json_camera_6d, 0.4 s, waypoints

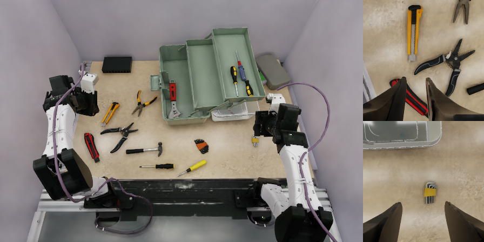R 335 22 912, -4 -29 96, 100 -3 3, 56. L -368 -53 928, 16 -16 97, 97 23 -12, 28. Camera 972, 0 -48 -88
{"right": {"position": [0.335, 0.022, 0.912], "rotation": [-0.022, -0.956, -0.294, 0.999, -0.031, 0.029], "gripper": 0.056}, "left": {"position": [-0.368, -0.053, 0.928], "rotation": [0.203, -0.960, -0.195, 0.966, 0.228, -0.120], "gripper": 0.028}}

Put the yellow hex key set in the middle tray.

{"right": {"position": [0.356, 0.058, 0.981], "rotation": [-0.001, -0.963, -0.268, 1.000, -0.002, 0.003], "gripper": 0.057}, "left": {"position": [-0.368, -0.052, 0.928], "rotation": [0.203, -0.960, -0.194, 0.966, 0.229, -0.121], "gripper": 0.028}}
